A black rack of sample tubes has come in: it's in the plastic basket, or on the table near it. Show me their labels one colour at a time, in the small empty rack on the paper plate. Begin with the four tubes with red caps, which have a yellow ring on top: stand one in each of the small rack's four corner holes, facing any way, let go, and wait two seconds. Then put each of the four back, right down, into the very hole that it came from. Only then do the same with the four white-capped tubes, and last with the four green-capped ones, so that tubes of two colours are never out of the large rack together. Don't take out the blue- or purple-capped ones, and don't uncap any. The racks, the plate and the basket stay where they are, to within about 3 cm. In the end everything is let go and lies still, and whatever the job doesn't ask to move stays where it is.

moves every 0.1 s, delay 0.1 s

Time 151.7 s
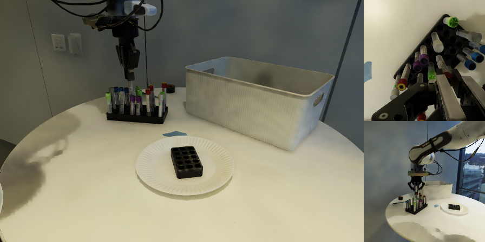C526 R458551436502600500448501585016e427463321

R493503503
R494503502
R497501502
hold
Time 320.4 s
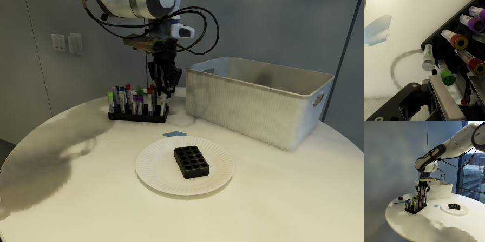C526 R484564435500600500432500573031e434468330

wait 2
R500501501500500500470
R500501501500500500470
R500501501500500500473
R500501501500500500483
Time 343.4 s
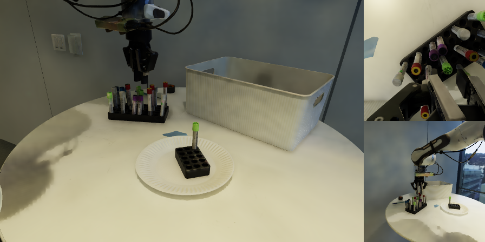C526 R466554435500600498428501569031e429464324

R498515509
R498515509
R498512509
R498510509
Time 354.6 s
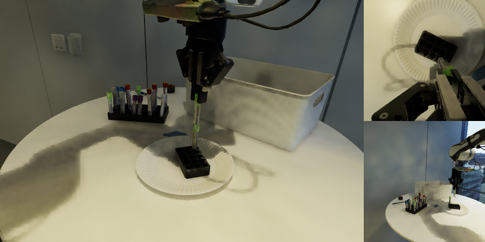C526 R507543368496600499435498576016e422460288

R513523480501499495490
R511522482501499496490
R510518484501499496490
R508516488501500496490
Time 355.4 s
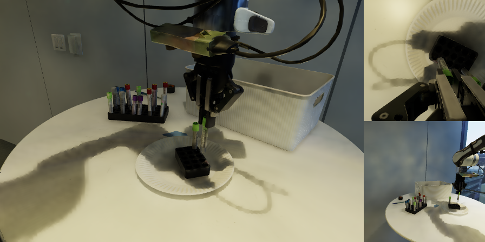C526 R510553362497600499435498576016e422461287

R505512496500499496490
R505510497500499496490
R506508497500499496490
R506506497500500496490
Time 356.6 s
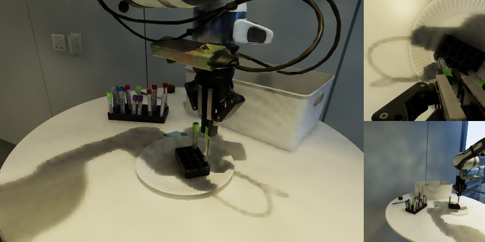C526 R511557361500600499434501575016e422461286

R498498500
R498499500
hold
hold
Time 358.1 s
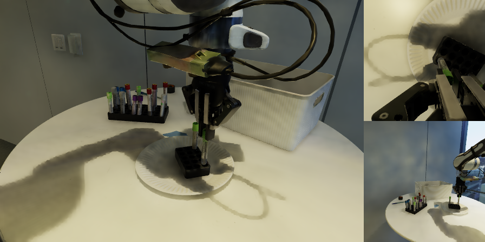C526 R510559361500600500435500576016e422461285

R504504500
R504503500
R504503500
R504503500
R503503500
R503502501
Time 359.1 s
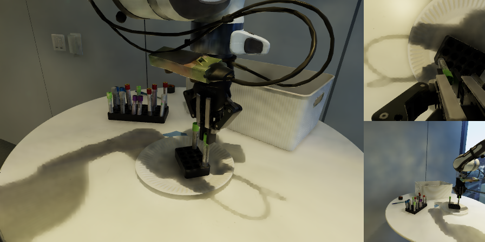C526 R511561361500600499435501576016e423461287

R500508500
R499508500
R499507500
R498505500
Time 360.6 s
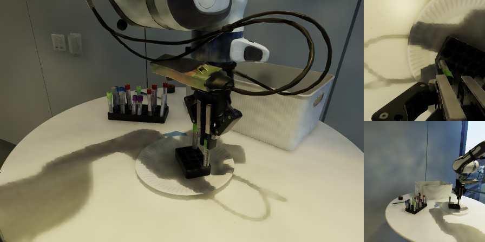C526 R511564361501600499435501576016e424460288

R498501500501499501515
R498501500500499501515
R499499500500500501506
R501496502
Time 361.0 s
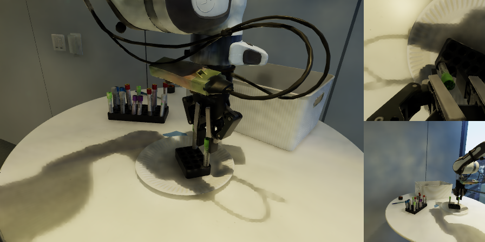C526 R511566360500600499435501576031e424460288

R501495502
R501495502
R501495502
R501496501
R500497500
hold
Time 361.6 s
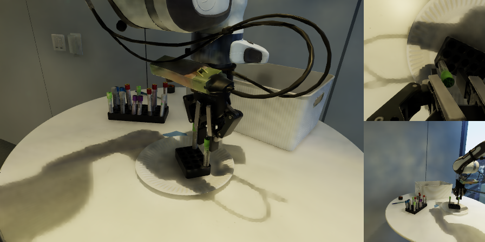C526 R511564361500600500435500576031e424460288

R497493498
R495487497498499501500
R496479498
R497474498
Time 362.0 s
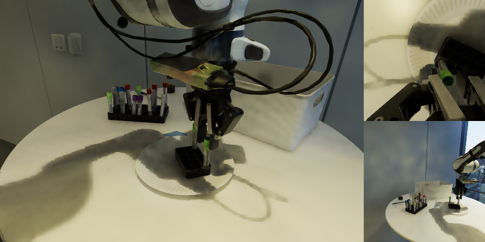C526 R511563361500600499435500576031e423460287

R490473506
R482474514
R473479524
R467485531499500500500
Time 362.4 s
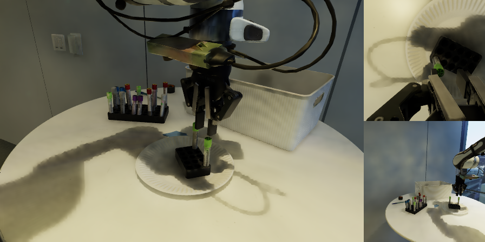C526 R509555363499600499433500574031e422461285

R464489533
R464493533
R464494532498501500500
R464495532
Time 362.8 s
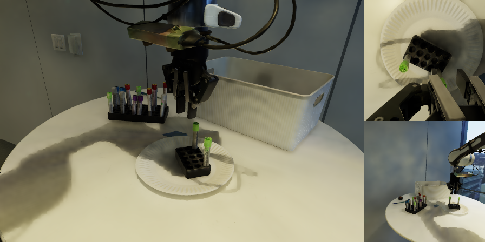C526 R497551374499600500431499573031e421461285

R473497524
R474498524499502499500
R474499526499501499500
R470500531
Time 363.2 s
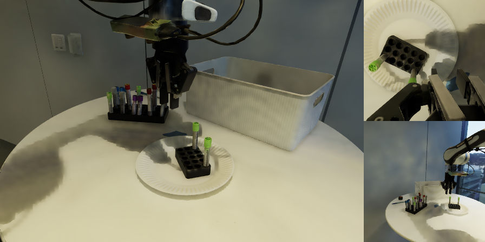C526 R489550382499600500430499571031e420461286

R476501526
R476503528
R475504531498502499500
R472505535498501499500
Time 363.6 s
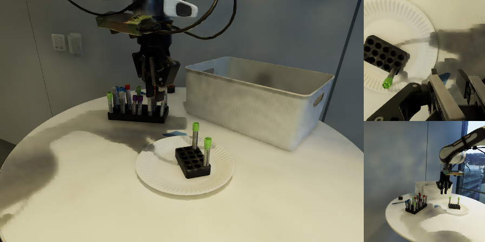C526 R479549390499600501429499570031e420460288

R479505530
R478506531
R477506533499502499500
R473506537
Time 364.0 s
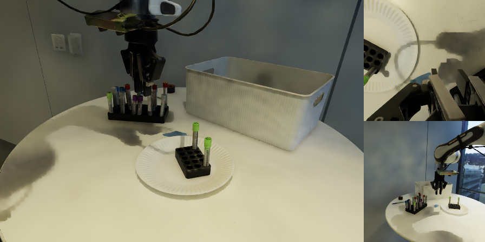C526 R471549398499600500427499569031e421460292

R478506531499502499500
R477506533499501498500
R476507535
R472506539500501499500
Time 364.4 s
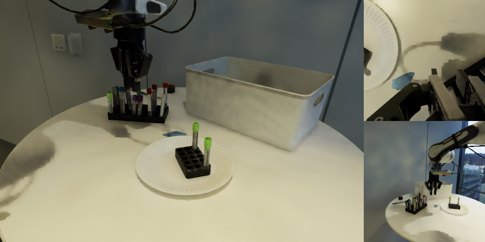C526 R463549406499600500426500567031e421460296

R477507533
R477508535
R476509536
R472509540500502499500
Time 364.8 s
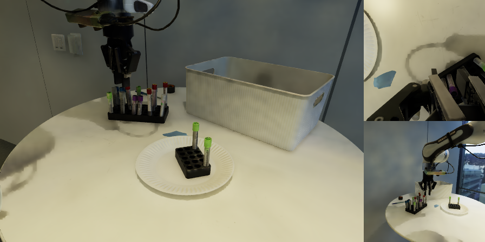C526 R455549414499600500425499566031e422460301

R477509534
R478512533
R482514530
R483514528500502499500
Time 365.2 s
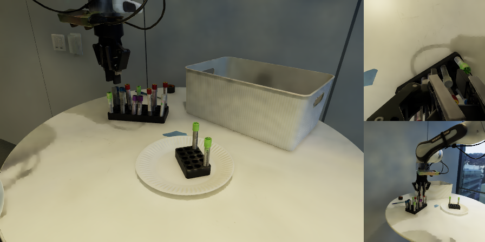C526 R448550422499600500425500566031e422460307

R485514526
R487513523
R491514518
R495515514
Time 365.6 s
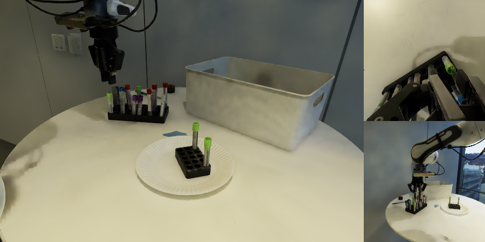C526 R444552427499600499424500565031e423461311

R498516511500503499500
R499517509500503499500
R499517509501503499500
R498517508501503499500
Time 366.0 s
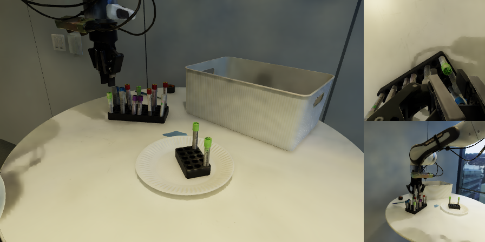C526 R443554428499600499424500565031e423461313

R498515507501503499500
R498513505
R498511504
R498510504
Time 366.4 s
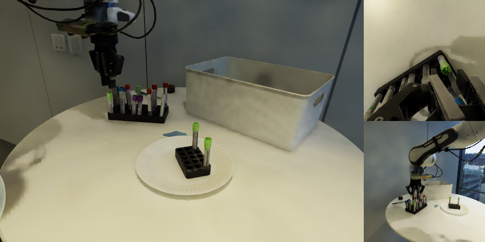C526 R443555429499600499424500565031e423461314

R498510503
R499509502
R500507501
R502504500
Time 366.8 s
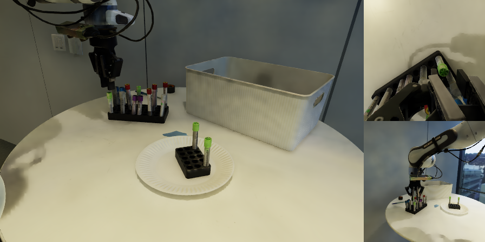C526 R442558430499600500426500567031e423462315

R503501500
R504499499
R503498499
R503498499
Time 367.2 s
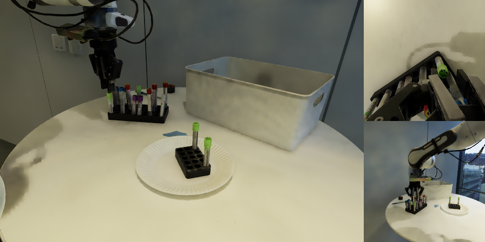C526 R442558430499600500426500567031e423462315

R502498499
R501498499
hold
hold
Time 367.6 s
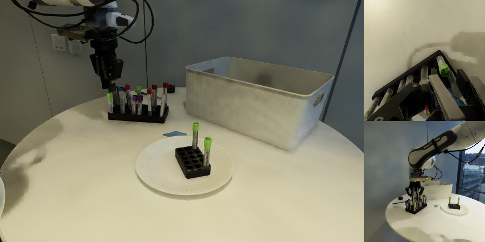C526 R442558430500600500426500567031e423462315

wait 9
R500505499
R500508499
R500514500
R500519500
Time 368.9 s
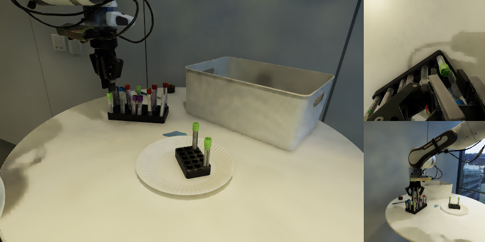C526 R442558430500600500426500567031e423462315

R500521502
R500521503
R500517504
R501512505
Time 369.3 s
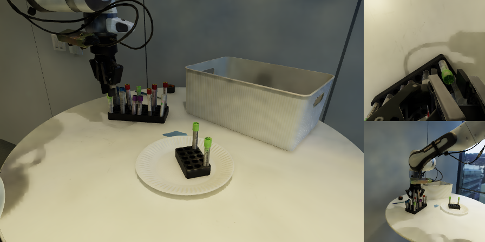C526 R442562429500600499426501567031e423462316

R501508505
R501506505
R501505505
R501505505
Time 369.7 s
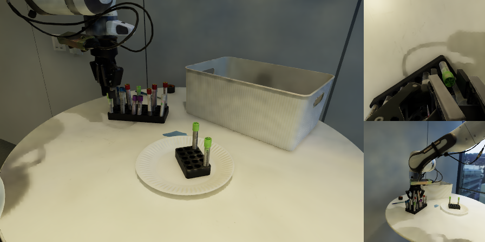C526 R442563429500600499426500567031e423462316

R500505504500500500470
R500504503500500500470
R500503502500500500473
R500501502500500500483
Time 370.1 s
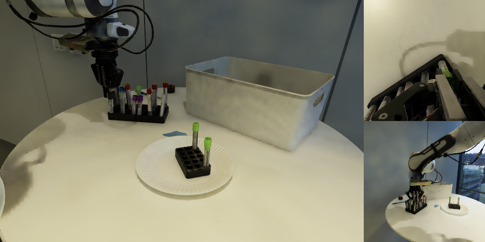C526 R442565430500600500426500567015e424462317

R500500501500500500485
R500500501500500500485
R500500501500500500485
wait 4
R499495498499500500490
R498490495497500500490
R498486495
R498482495
R498477496
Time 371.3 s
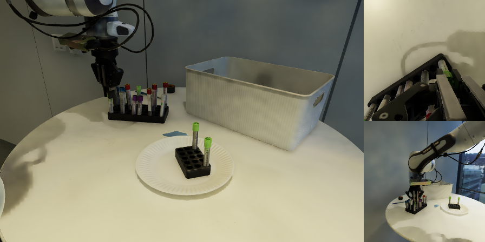C526 R442564430500600499426501567015e424462317

R498473495
R498465493
R499458492
R505447484
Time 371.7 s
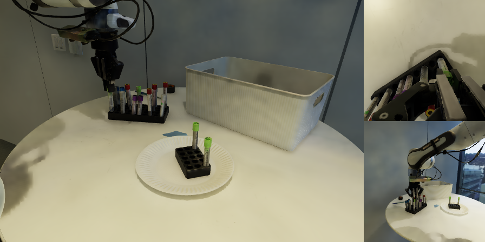C526 R443558431500600499426501567015e423462316

R511438478
R519443469
R526451463
R529461460
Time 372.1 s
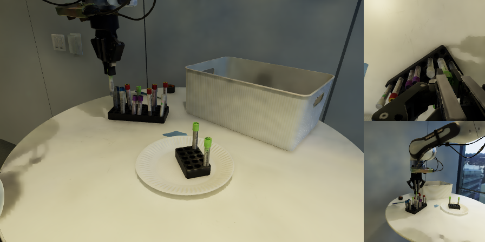C526 R447542427501600498427502568015e423461311

R532473457499498502490
R532482456499497502490
R532489454499497502490
R532496452500497501490
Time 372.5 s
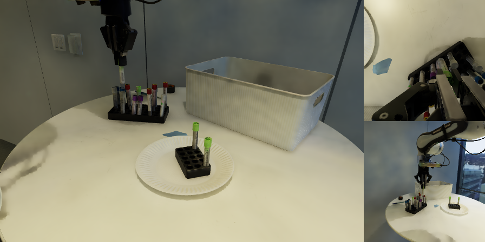C526 R457536419501600498427502568015e422460305

R531500451500497501490
R530503452501497501490
R530505453501497501490
R530507455502497501490
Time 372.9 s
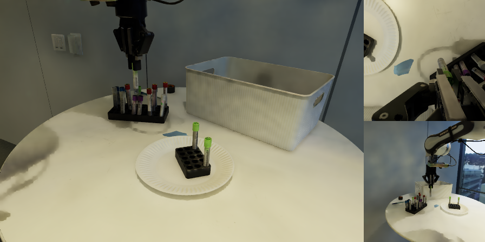C526 R468537408501600497427502568015e422460299

R530508457503497501490
R519505468503497501490
R518505468503497501490
R519506467502496501490
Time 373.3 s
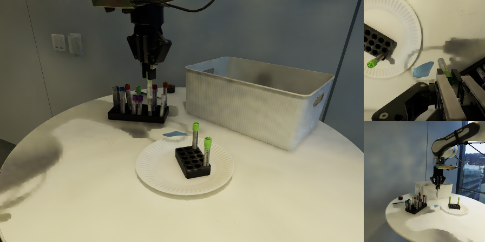C526 R478540399500600498427502568015e422460295

R524508462502496500490
R518506469502497501490
R519507468503497501490
R520509468503497501490
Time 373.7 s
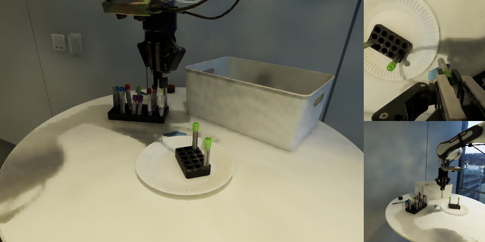C526 R485542391500600497426502567015e421460292

R523511465503497500490
R517509471502497501490
R513512474502497501490
R509513478502497501490
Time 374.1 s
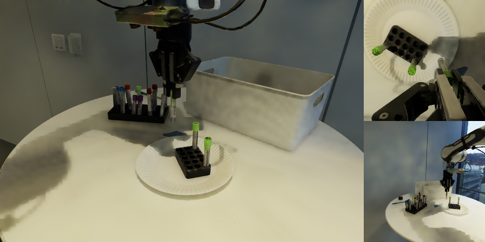C526 R493546383500600497426502567015e422460290

R508514480503497500490
R507513481503498500490
R506511483503498501490
R502506486502498501490
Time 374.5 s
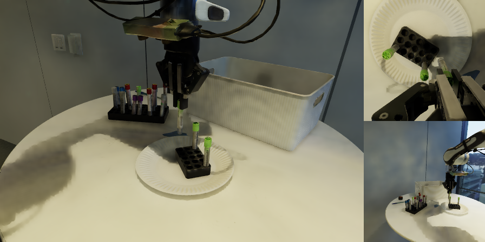C526 R497551379501600498426502567015e422460289

R499505490502497501490
R497505493502497500490
R497507494502497500490
R497508494502498501490
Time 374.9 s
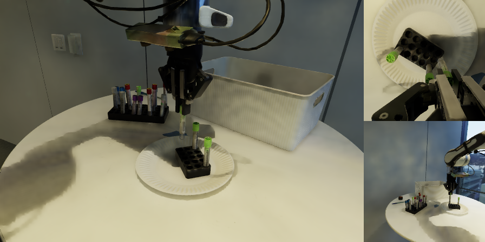C526 R498553377501600498425502567015e422460289

R497509494502498501490
R498508494502498501490
R498506495502498501490
R498503495502498501490
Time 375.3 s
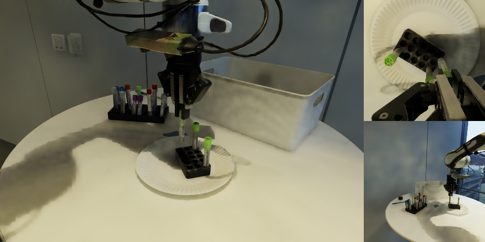C526 R498556377501600498425502567015e422460289

R498501495502498501490
R499500495502498501490
R499500495502498501490
R499500495502498501490
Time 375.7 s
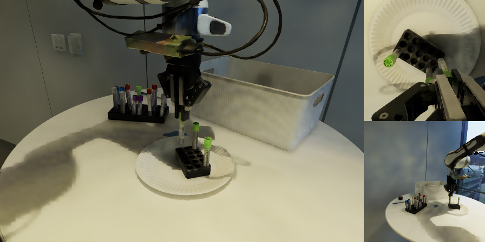C526 R498556377501600498425502566015e422460289

R498499496
R497499497
R496498499
R496498500
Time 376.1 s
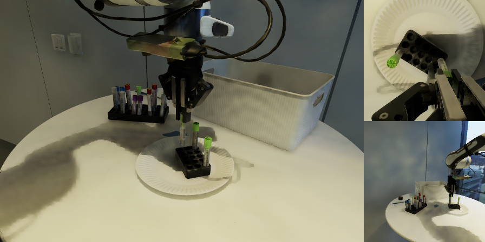C526 R498556376500600499424501565015e422460288

R496498501
R497499502
R498500502
R498501502
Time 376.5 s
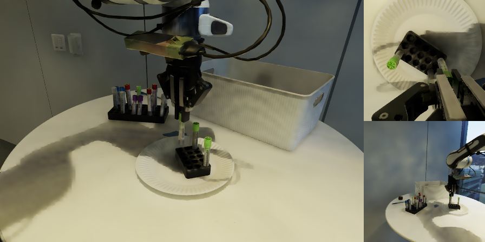C526 R498556375500600499424501565015e421460287

R499501503
R499500502
R500500502
hold
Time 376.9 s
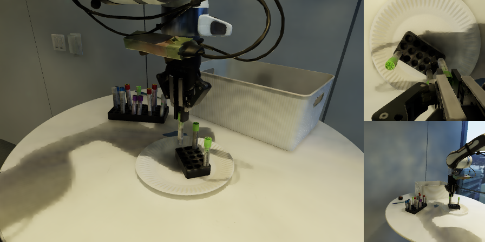C526 R497556375500600500424500565015e421460287

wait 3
R501503500
R501506500
R501508499
R501510499
R500512499
R501511500
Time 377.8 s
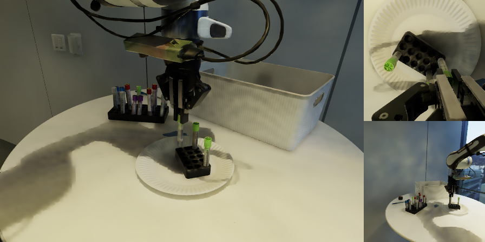C526 R497558375500600500424500565015e421460287

R501509500
R501506500
R501504500
R501503500
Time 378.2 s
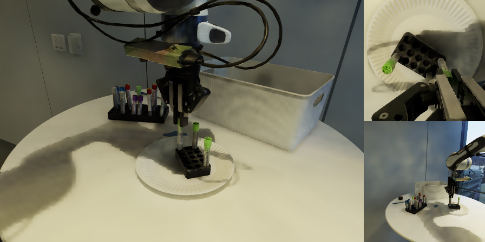C526 R497559375500600500424500565015e422460288

R501503500
R501502500
hold
hold
R500503500
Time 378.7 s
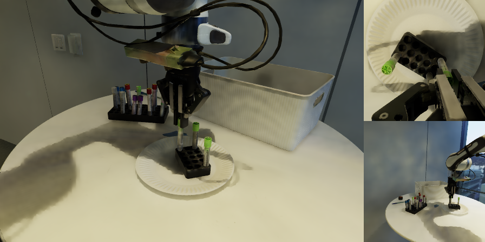C526 R497560375500600500424500565015e422460288

R500506500
R500507499
R500508499
R500508499
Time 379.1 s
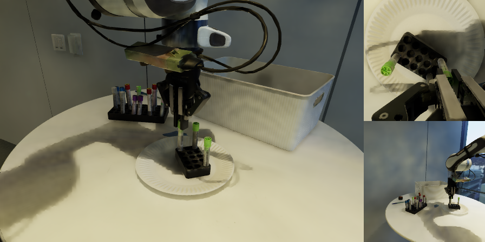C526 R497562376500600500424500566015e422460289

R500507499
R500506500
R500506500
R500504500
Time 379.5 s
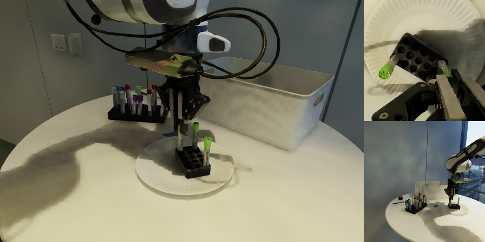C526 R497563376500600500424500566015e423460289

R500502499
hold
hold
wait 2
R500501499500500500515
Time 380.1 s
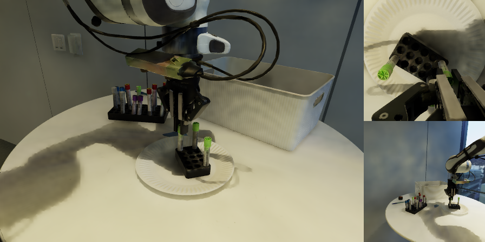C526 R497564376500600500424500566015e423460289

R500501499500500500515
R500501499500500500515
R500500500500499500507
hold
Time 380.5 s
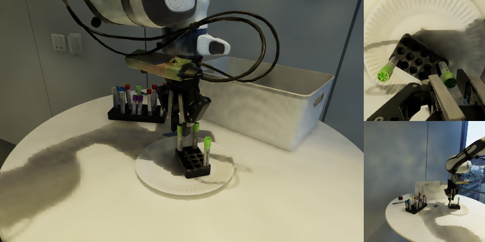C526 R497565375500600500424500566031e423460289

hold
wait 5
R499491499
R498484498499500500500
R497477497
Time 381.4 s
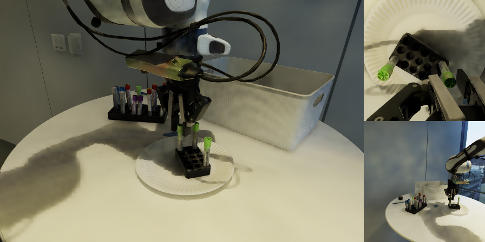C526 R497564376500600500424500565031e423460289

R496472496
R491469504
R486469513
R480474525
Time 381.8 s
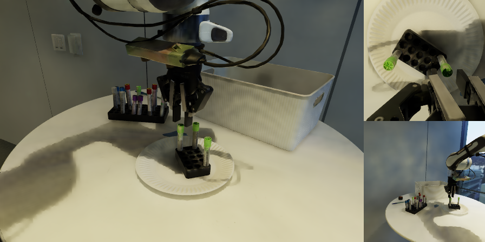C526 R498558377500600501424500565031e422460288

R475480534497501501500
R475486536497502502500
R476491539496503502500
R477495540496503502500
